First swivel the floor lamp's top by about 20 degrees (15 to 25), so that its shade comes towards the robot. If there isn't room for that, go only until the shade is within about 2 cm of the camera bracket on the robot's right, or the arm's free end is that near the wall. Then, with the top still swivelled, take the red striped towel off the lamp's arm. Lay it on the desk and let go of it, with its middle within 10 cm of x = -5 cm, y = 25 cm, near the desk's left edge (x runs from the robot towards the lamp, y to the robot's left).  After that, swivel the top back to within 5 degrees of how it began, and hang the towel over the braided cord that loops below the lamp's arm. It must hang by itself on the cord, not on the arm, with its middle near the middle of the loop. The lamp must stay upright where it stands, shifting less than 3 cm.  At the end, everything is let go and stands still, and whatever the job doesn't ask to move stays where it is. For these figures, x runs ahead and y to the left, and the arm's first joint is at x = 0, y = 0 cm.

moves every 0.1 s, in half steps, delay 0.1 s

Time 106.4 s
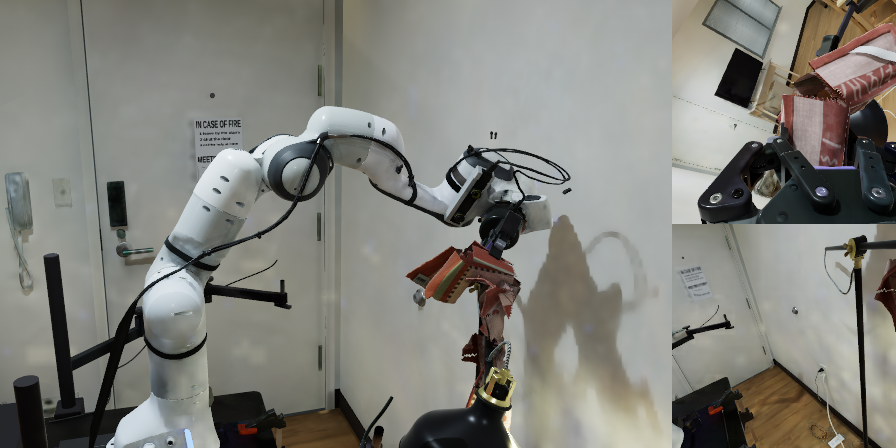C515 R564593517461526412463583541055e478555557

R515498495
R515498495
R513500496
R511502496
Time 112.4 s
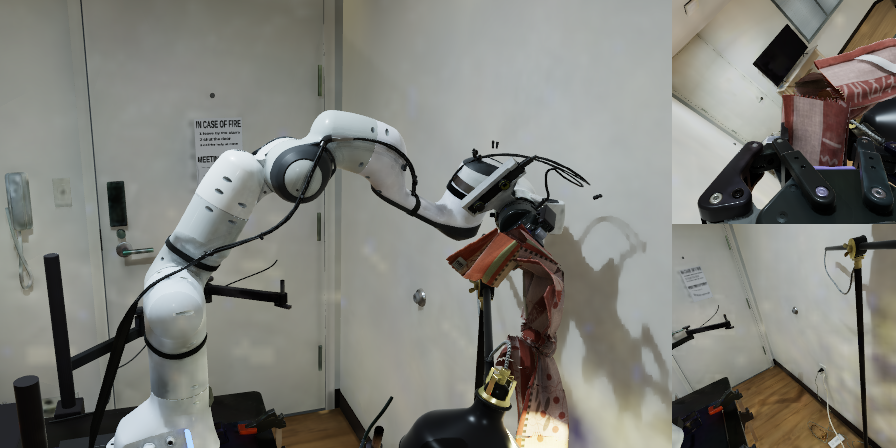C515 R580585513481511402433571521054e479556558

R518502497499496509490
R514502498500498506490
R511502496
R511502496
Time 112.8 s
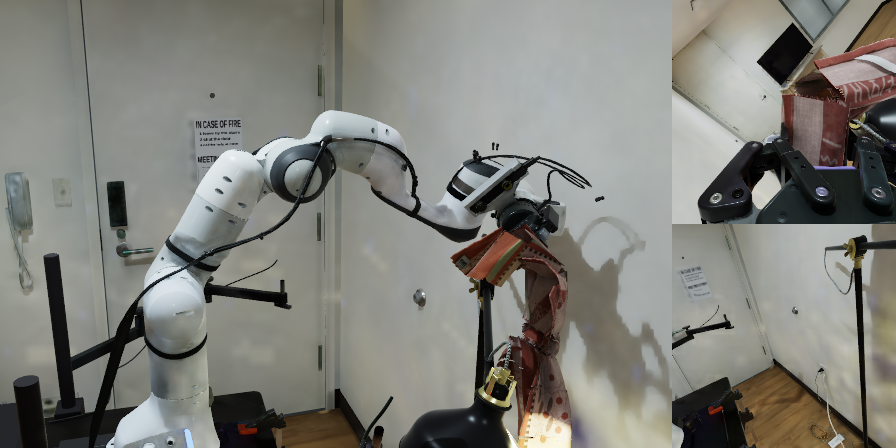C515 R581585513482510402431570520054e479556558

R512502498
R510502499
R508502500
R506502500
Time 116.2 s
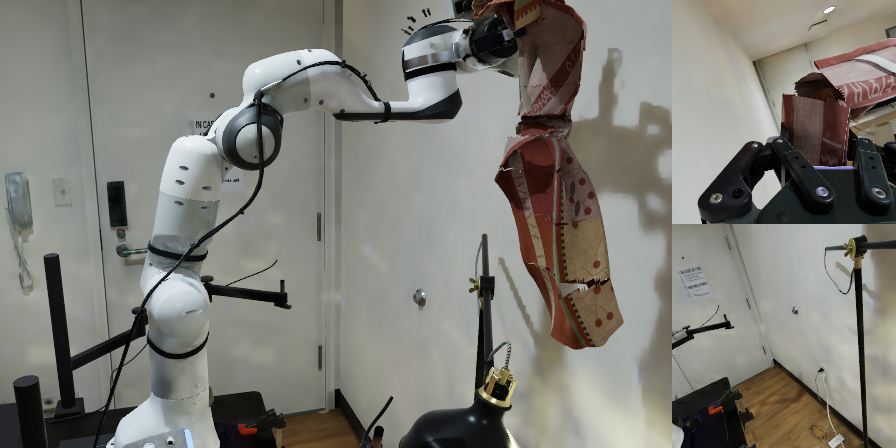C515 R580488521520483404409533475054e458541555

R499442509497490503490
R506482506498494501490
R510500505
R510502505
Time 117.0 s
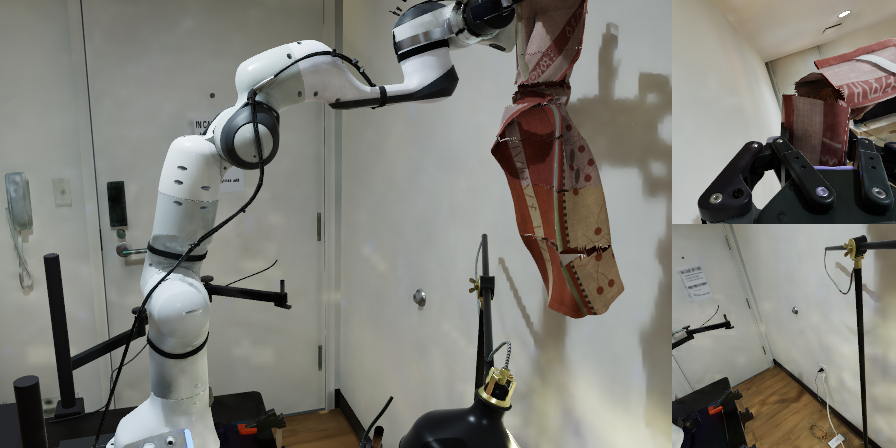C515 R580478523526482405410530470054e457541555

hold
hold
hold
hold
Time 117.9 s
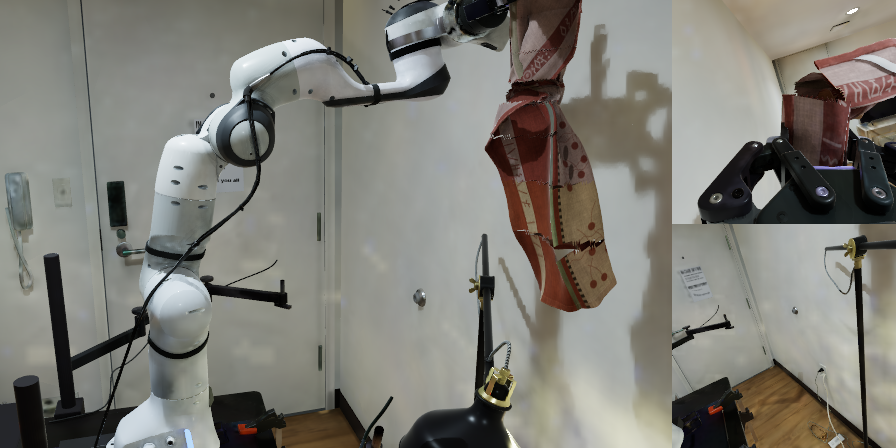C515 R578477529531482407411530465054e453539555

R428510560500482506490
R425514569498482507490
R433514556497486505490
R432516556497486505490
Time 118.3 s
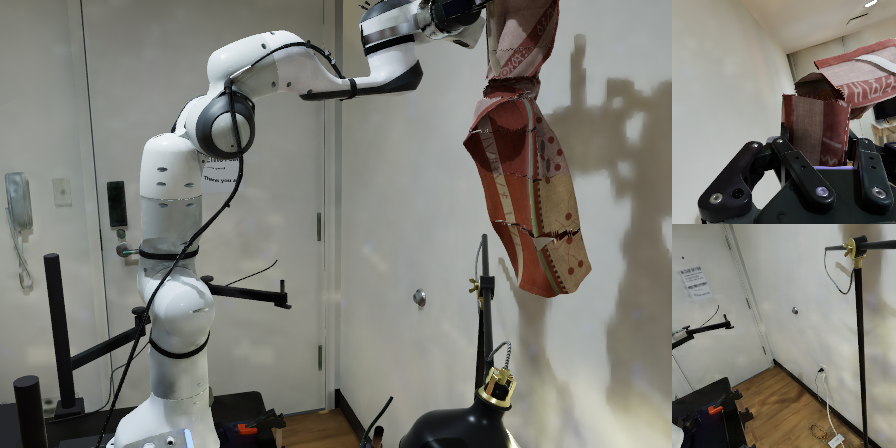C515 R571477539541483410414528456054e443536553

R428516558498486507490
R422516568498484507490
R431514555500486506490
R427516556500486506490
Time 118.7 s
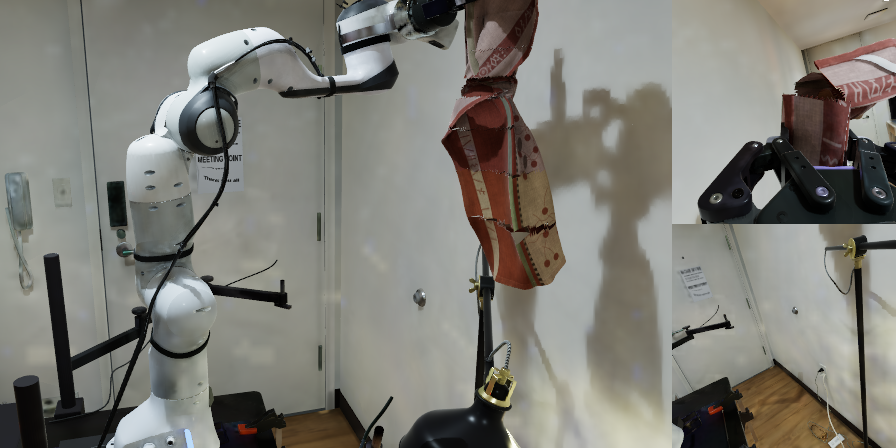C515 R565477549549483414418526448054e435534550

R425518556499486509490
R421520564499484511490
R430522551501488510490
R428522551501488510490
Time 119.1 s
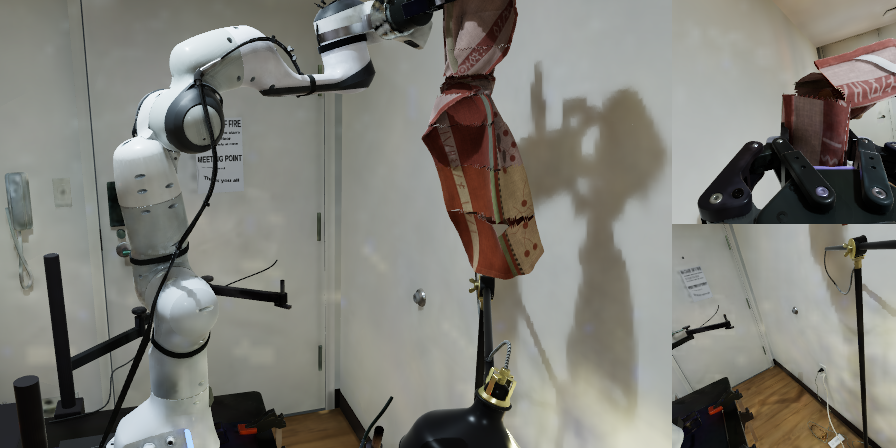C515 R558476559557483420423525441054e428533548

R427522554501488510490
R423522563500486513490
R434522550499488511490
R430522551499488511490
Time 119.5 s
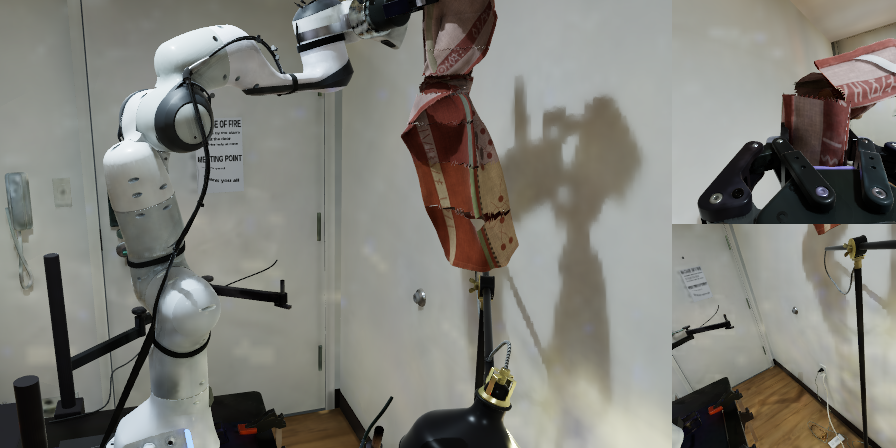C515 R550477569564484425428523434054e423532545

R428522553500488513490
R425522563500486513490
R434520550499488511490
R431522548499488511490
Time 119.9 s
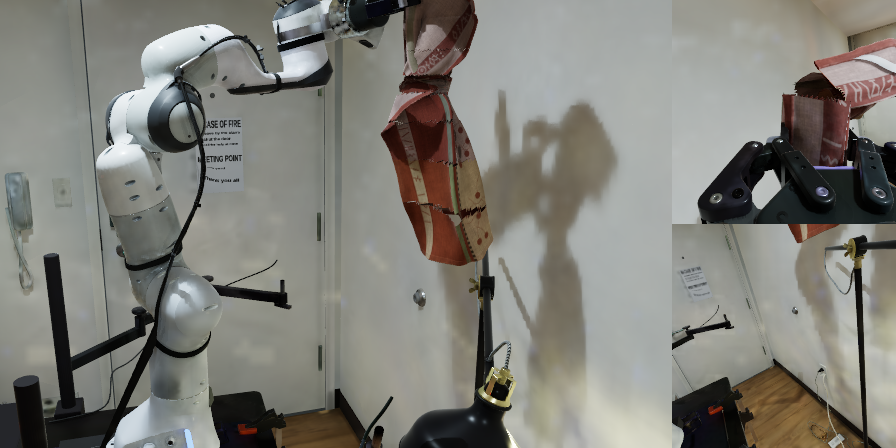C515 R543477579571485431434521428054e419532544

R430524551499488511490
R424526559500484513490
R434524545499488511490
R429530542499488511490
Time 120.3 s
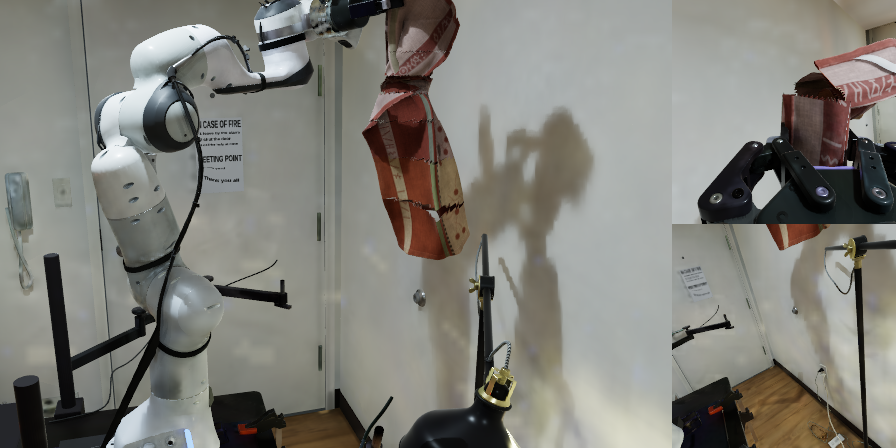C515 R536478589577487438440519422054e416533542

R427538543497486511490
R421544549498484513490
R432540537497486511490
R428546530495488512490
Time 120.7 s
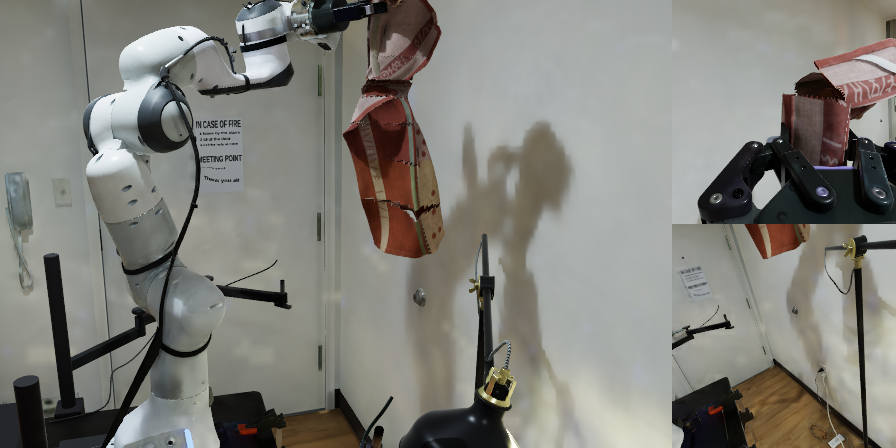C515 R528481597583489445447518417054e412533540

R427556527494488514490
R422566532495486516490
R432556523493490512490
R431564515493490512490
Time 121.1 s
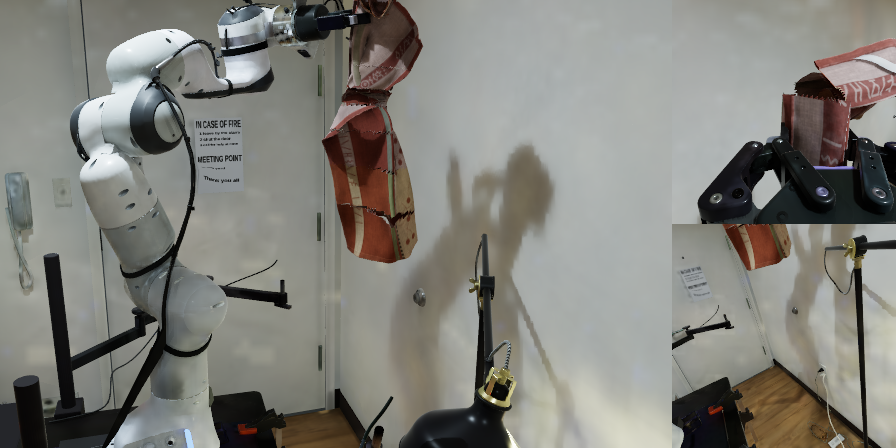C515 R520486604588493452454515413054e409534536

R431572508492492515490
R425584508491492517490
R435570501492494515490
R433574493491494513490
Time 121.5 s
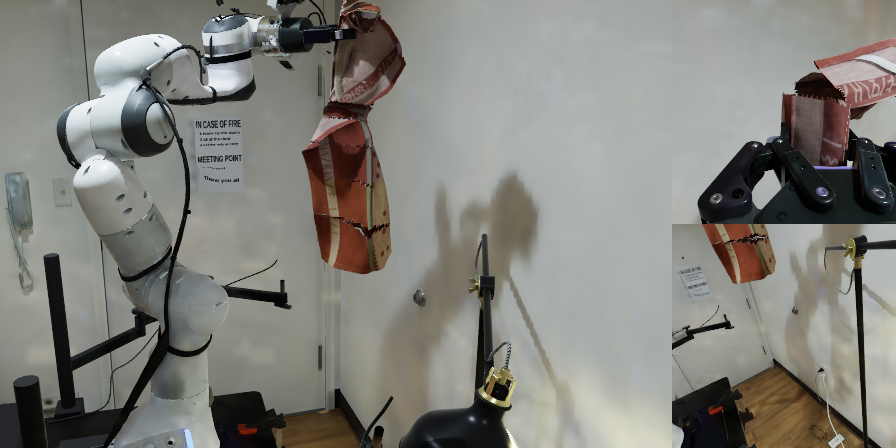C515 R512494609591497458459510409054e405535532

R435582486491496513490
R431592486490494516490
R441578485491496513490
R438578481491496511490
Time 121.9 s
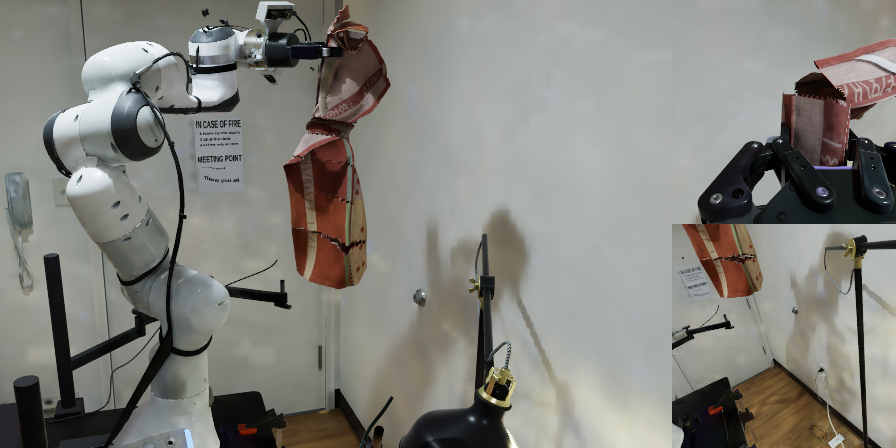C515 R505504611593501463463506407054e402537527

R437582479491496511490
R433594481491494513490
R442578480493496511490
R442578480493496511490
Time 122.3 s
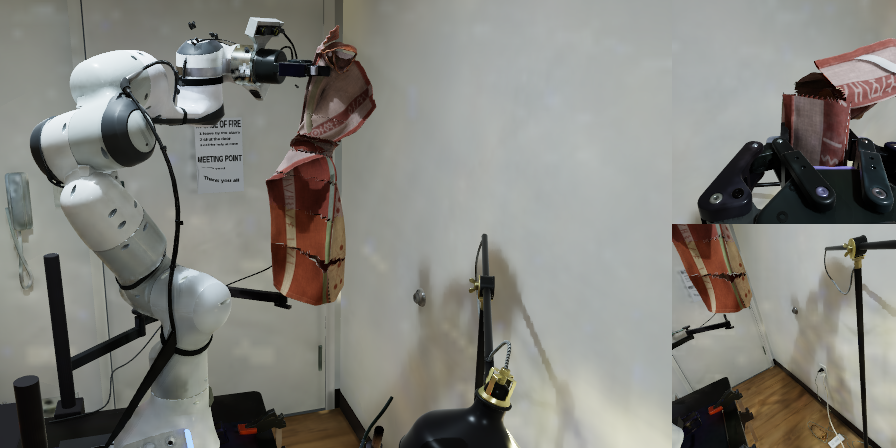C515 R499514612594505468467501405054e399539522

R439582479493494511490
R436592482493494512490
R446576481495496510490
R444578480495496510490
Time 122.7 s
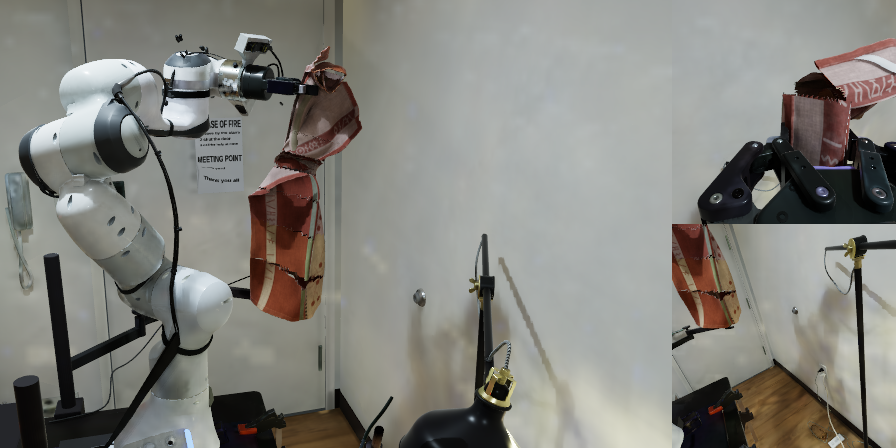C515 R492525612596509472472497404054e397541517

R443582478495496510490
R437592479493494511490
R447576478494496508490
R447576477496496507490
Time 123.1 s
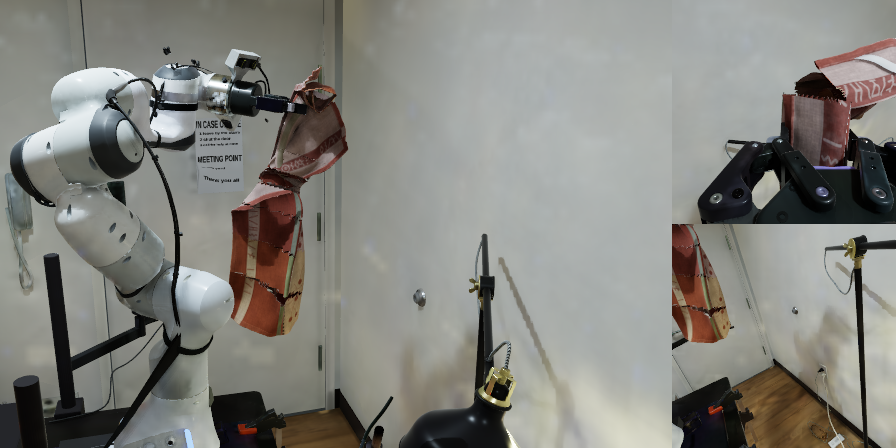C515 R486535613596513476477493403054e396543512

R445580477497496509490
R441590478497494511490
R449574478496496507490
R449576476496496507490
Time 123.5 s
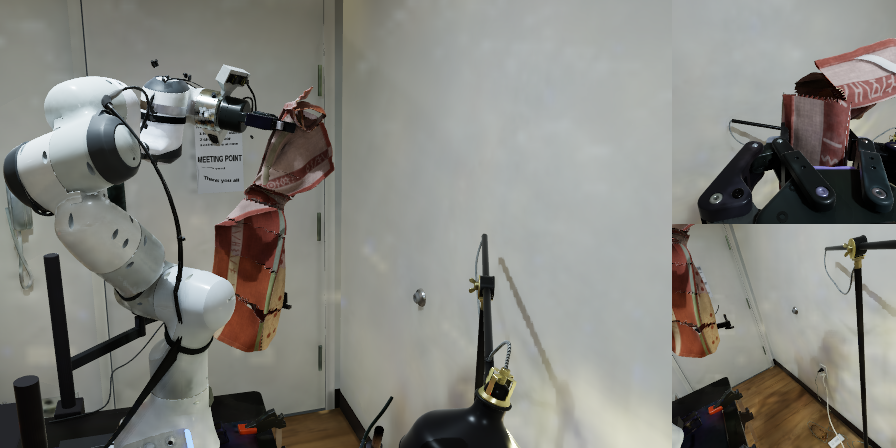C515 R479545613596518481482489402054e396545508

R446580473496496507490
R442588474497496509490
R450572473498498507490
R449572470497498511490
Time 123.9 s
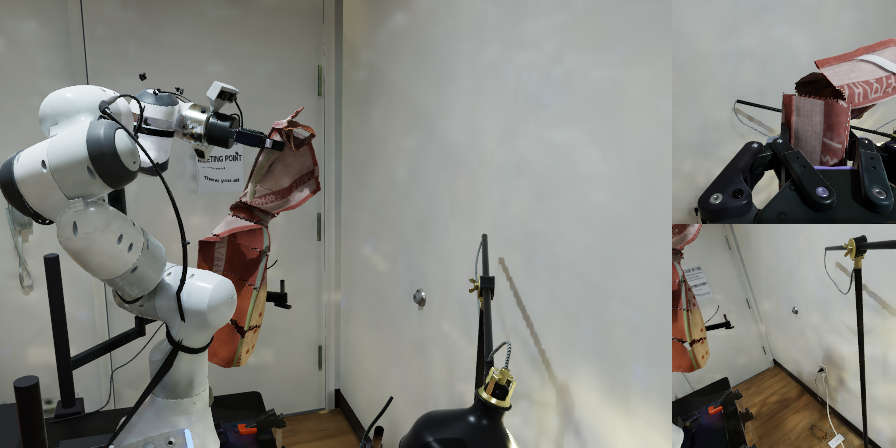C515 R472556613596522485488486402054e396547504

R448578466496500514490
R446580466495502516490
R440584462493504519490
R440586460492504521490
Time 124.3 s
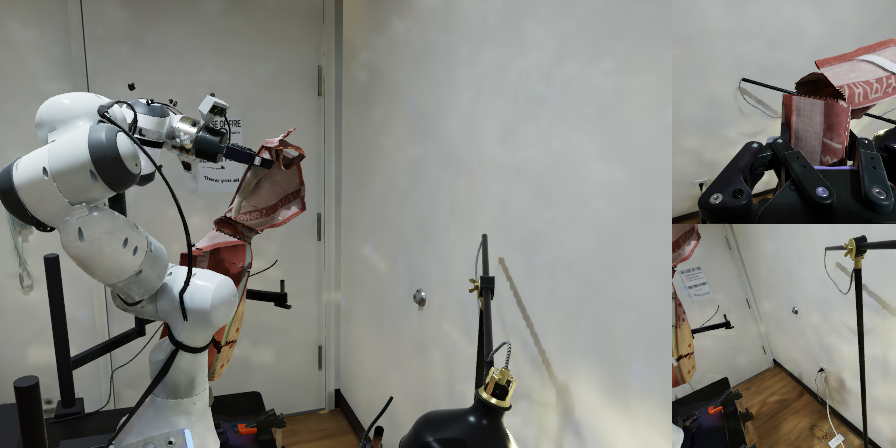C515 R465566613595529488493483402054e397549501

R443580459491506519490
R441578457489506520490
R440580455490506522490
R443576457489506520490
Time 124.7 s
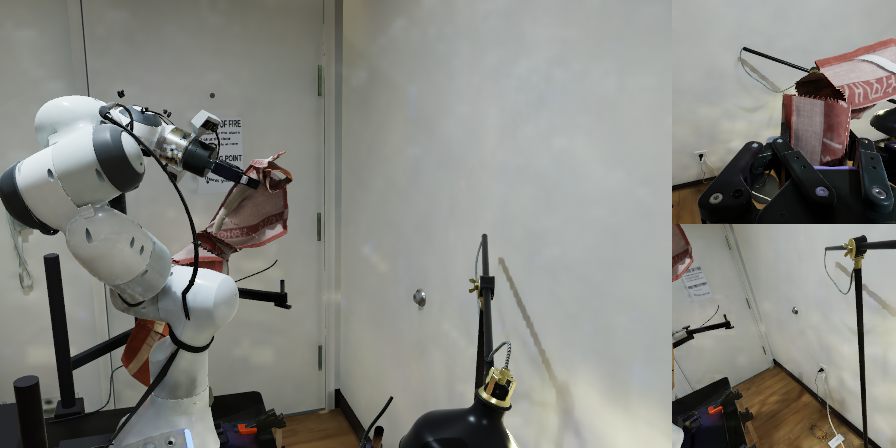C515 R457578611591540488496479402054e399549499

R442578455487506521490
R443576457487506521490
R445574458487506521490
R459554462490506514490
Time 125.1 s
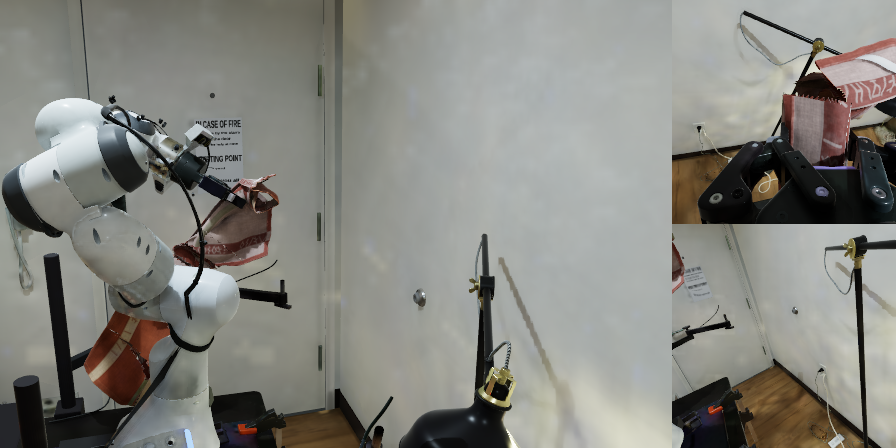C515 R449588608586550487500475403054e401549498

R466548464491506511490
R469544466491506511490
R471542465490506509490
R473538466492506509490
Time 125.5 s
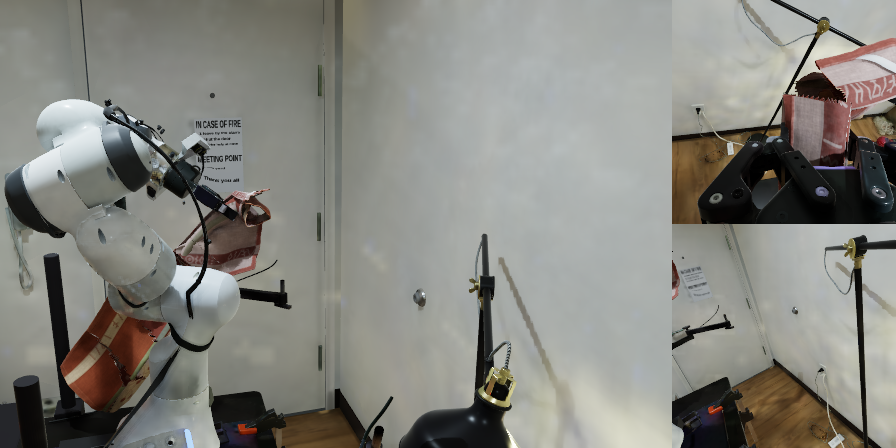C515 R445594607582555486502473404054e402549497

R476534468492506507490
R478530469493508504490
R481528470493508504490
R481526470493508504490
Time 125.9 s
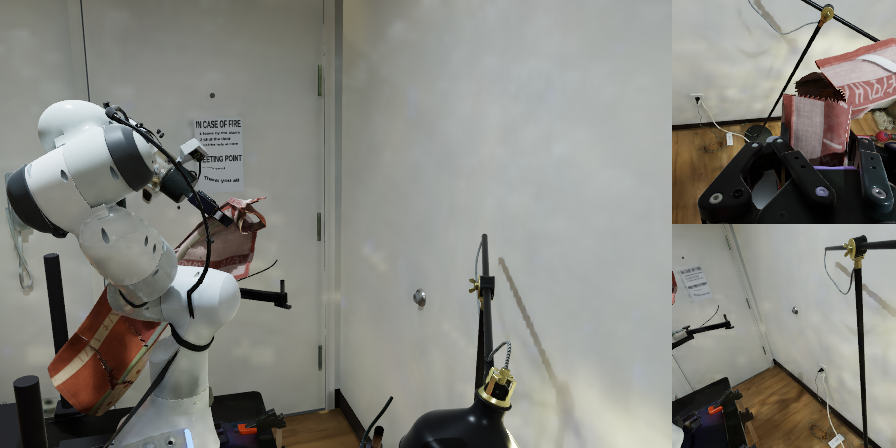C515 R442598606580558486504471404054e403549497

R481526470493508504490
R482524470493508504490
R485520471494508502490
R489516472496508499490
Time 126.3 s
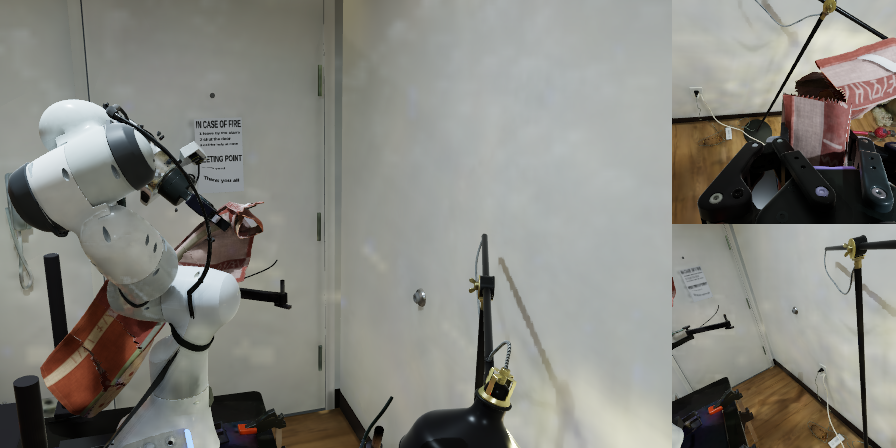C515 R440600606578560485505470405054e404549498

R491512471496508499490
R492512473496508499490
R492510473496508499490
R492510473496508499490
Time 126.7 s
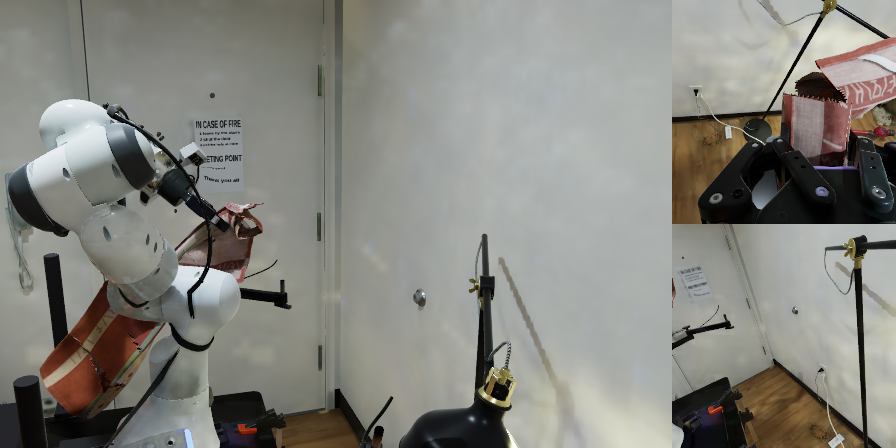C515 R440600605578561485505470405054e404549498

R493508477498506499490
R495506485
R498502492
R501500496
